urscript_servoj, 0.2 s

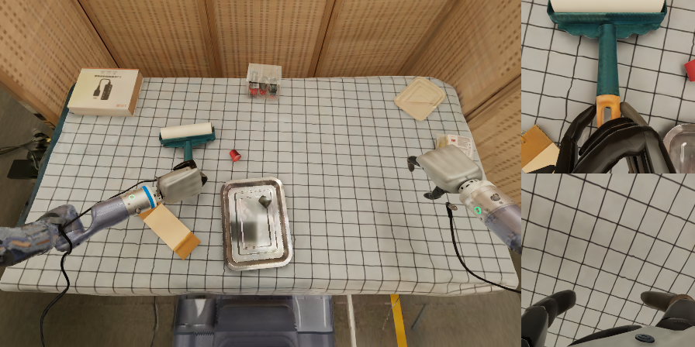R joints 27 -50 13 -101 -64 38 -32, 401 -382 155, 1 0 -100, 94 34 1, 60, tips -5 87 127, -15 135 142, -25 79 102, -36 78 79, -53 79 71. L joints -44 -92 5 -47 115 64 46, 438 215 46, 33 7 -94, 20 -98 -1, 28, tips 33 93 114, 61 117 133, 54 77 86, 61 79 67, 72 81 52. Camera 153 11 732, 40 0 -92, 4 -100 2
servoj([0.4658, -0.8643, 0.2193, -1.7621, -1.1219, 0.6558, -0.5615]) # right
rq_move(108) # right
set_thumb([-0.005, 0.087, 0.127]) # right
set_index([-0.015, 0.135, 0.142]) # right
set_middle([-0.025, 0.079, 0.102]) # right
set_ring([-0.036, 0.078, 0.079]) # right
set_little([-0.053, 0.079, 0.071]) # right
servoj([-0.7609, -1.6108, 0.0857, -0.8173, 2.0144, 1.1116, 0.8036]) # left
rq_move(185) # left
set_thumb([0.033, 0.093, 0.114]) # left
set_index([0.061, 0.117, 0.133]) # left
set_middle([0.054, 0.077, 0.086]) # left
set_ring([0.061, 0.079, 0.067]) # left
set_little([0.072, 0.081, 0.052]) # left

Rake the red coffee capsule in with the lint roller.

rq_move(95) # right
set_thumb([-0.005, 0.088, 0.127]) # right
set_index([-0.015, 0.134, 0.142]) # right
servoj([-0.7388, -1.7148, 0.1072, -0.6649, 2.0328, 1.1462, 0.7537]) # left
rq_move(222) # left
set_thumb([0.033, 0.092, 0.114]) # left
set_index([0.060, 0.117, 0.133]) # left
